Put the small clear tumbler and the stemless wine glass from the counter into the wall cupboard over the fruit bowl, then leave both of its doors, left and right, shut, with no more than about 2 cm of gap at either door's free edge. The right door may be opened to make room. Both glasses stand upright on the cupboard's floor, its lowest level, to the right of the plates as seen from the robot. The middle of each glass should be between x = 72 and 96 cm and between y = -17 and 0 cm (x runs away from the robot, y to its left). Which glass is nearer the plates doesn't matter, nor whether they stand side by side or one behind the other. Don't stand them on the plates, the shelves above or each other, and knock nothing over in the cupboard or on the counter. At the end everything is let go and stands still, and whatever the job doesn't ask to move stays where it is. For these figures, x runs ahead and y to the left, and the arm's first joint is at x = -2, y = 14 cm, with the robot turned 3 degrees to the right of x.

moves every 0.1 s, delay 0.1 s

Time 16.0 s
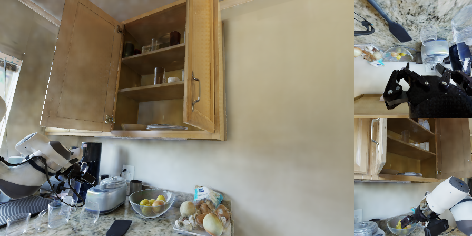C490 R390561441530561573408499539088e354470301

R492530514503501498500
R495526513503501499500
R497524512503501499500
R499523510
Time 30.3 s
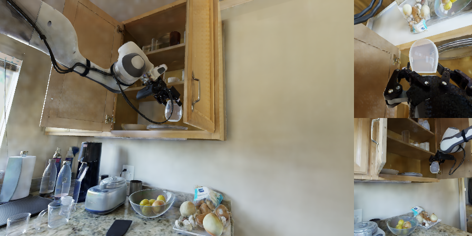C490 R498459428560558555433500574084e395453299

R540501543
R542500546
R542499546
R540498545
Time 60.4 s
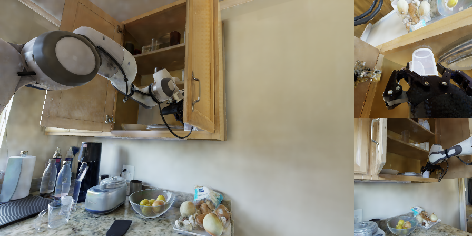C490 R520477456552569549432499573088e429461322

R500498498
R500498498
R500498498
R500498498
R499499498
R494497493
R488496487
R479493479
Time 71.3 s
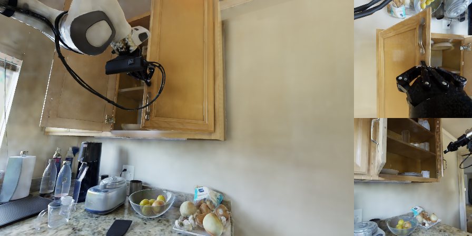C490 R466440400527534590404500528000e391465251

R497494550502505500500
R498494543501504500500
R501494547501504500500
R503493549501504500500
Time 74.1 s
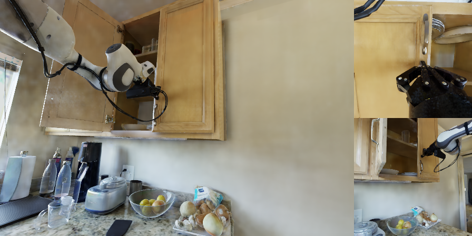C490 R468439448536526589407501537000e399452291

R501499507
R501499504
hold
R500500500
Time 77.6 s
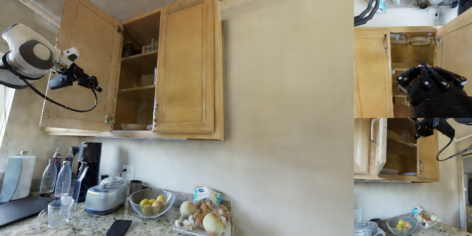C490 R392437428541525588409500542000e358472266

R473503478499504500500
R471502477499504500500
R469502477500504500500
R464501476500504500500
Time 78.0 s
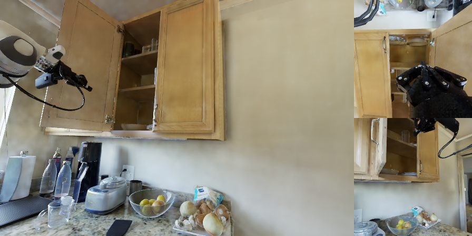C490 R381438423543526587410500544000e354477263

R472501480500503500500
R471501479500503500500
R469501478500503500500
R464501477500503501500
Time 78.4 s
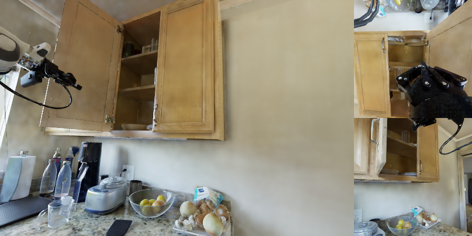C490 R370438420544525586411501545000e351481261

R472501480500503501500
R470500479500503501500
R468501479499503501500
R463500478499503501500
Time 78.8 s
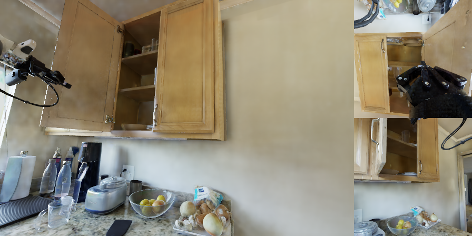C490 R360438416545525586411500546000e349484259

R471500482500503500500
R470500481500503500500
R468501481500503500500
R462501479500503501500
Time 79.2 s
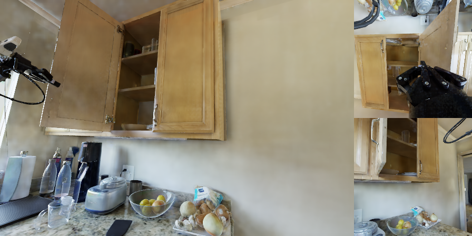C490 R349438412546525585412501547000e347487259

R470501481
R468500484500503501500
R465501487499504501500
R462501490499504501500
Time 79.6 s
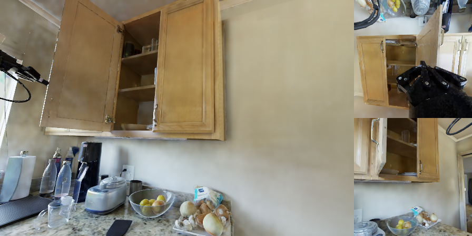C490 R338438408547525585413500549000e344489261

R458500498499505501500
R457500506499506500500
R459500512499507500500
R461500521499507501500
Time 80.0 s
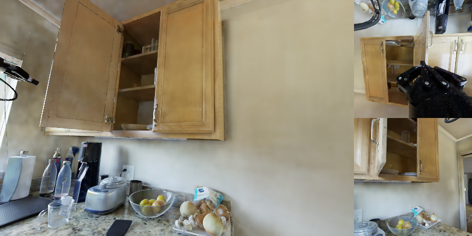C490 R326439410552524582415501553000e340490269

R463499528499507501500
R468499527498505502500
R480498531498504502500
R489498531497502502500
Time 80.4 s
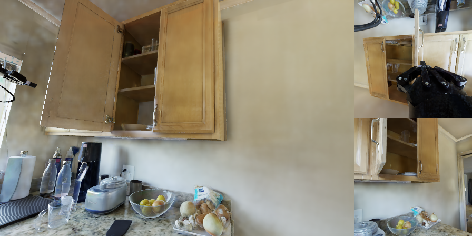C490 R317439419558522578420500560000e336491283

R495499526497501503500
R500500520496499503500
R502502514496499503500
R502504510496498502500
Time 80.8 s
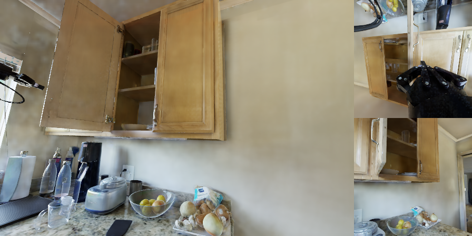C490 R319437428560522577421500562000e336489294

R501505507496498502500
R500506506497498501500
R499506506497497501500
R498506507497497501500
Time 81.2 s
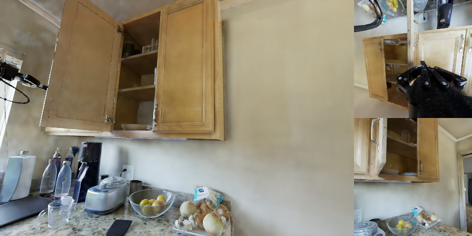C490 R322437430561524576422499563000e337488296

R499506508497497501500
R499505508497497500500
R498505506497497500500
R496505504497497500500
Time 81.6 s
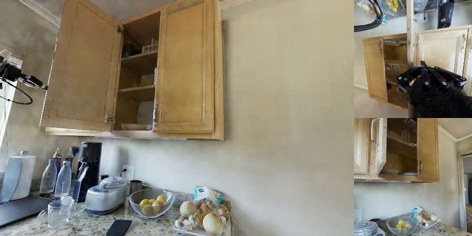C490 R324437432561524576422499563000e337488297

R494505502497496500500
R492505500497496500500
R492505500497496500500
R493505500497496500500
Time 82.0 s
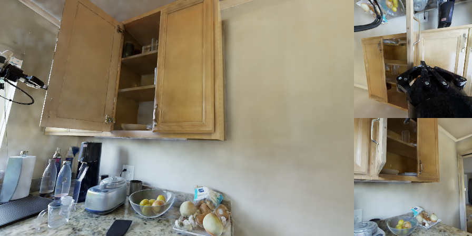C490 R323437433560524576422499562000e337488297

R494504499497497500500
R496503498
R498502498
R499501498
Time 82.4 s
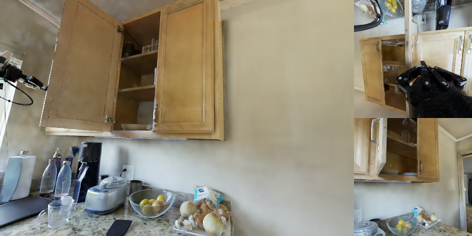C490 R322438433558526577420500560000e337488297

R501501498
R502501499
R502501499
R502501499
R502501499
R502501499
R501501499
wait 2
R506500494
R512500490
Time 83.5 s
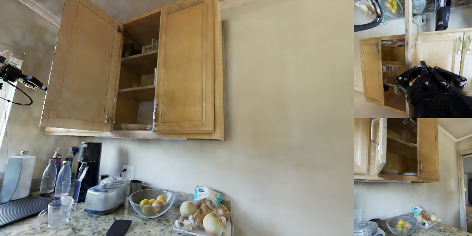C490 R322439433558527577420500560000e337487296

R520499483
R526498479
R533497474502500498500
R538498471503500497500
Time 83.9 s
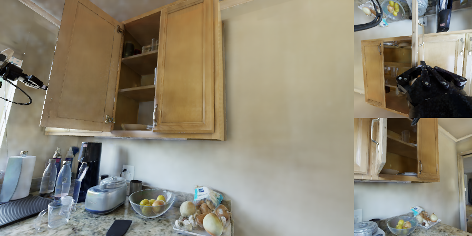C490 R327439428557530577420500560000e338487289

R534498475503500497500
R538497475504500496500
R541497475504500496500
R546496474504500496500
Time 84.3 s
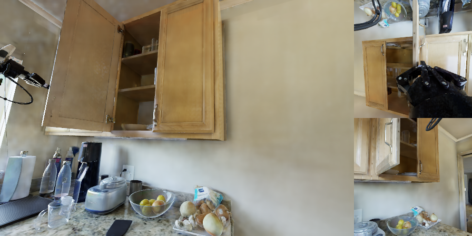C490 R336440422555530578418499558000e339487278

R536496479504500496500
R538495479504500496500
R540495479504500496500
R546494477504500496500
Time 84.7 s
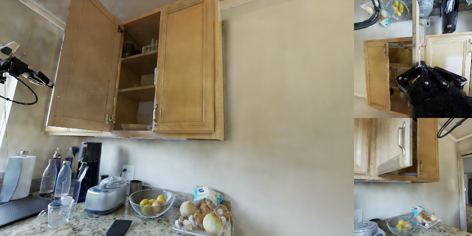C490 R346440417553530579417499556000e342487269

R540494480504500496500
R542494481504500497500
R544493482504500497500
R548493481503499496500
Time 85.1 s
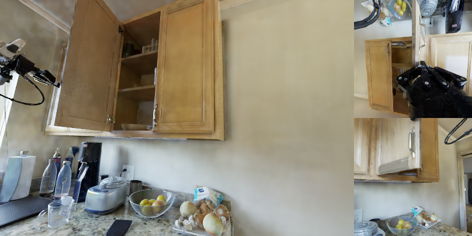C490 R358440413552529580416499555000e344487262

R541493484503500496500
R542493485503499497500
R544493487504499497500
R548492487504499497500
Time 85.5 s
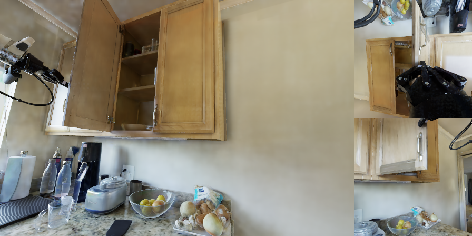C490 R370440410551529581415499553000e348487258

R540492489504500497500
R542492491503500497500
R543492493503499497500
R548491495503498497500
